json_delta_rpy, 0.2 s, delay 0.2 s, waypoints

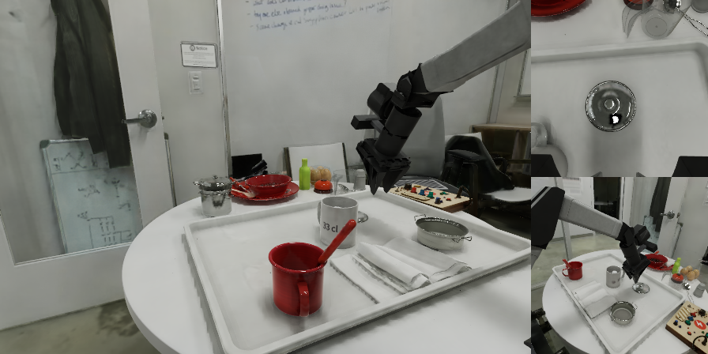R 489 -77 108, 50 -8 -86, -18 -98 -1, 35. Camera 51 482 316, 85 -46 -25, -49 -87 -3

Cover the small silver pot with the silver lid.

{"arm": {"position": {"x": 38.7, "y": 3.7, "z": -12.0}, "rotation": {"roll": -0.8, "pitch": 0.0, "yaw": 1.9}, "grip": 0.47}}
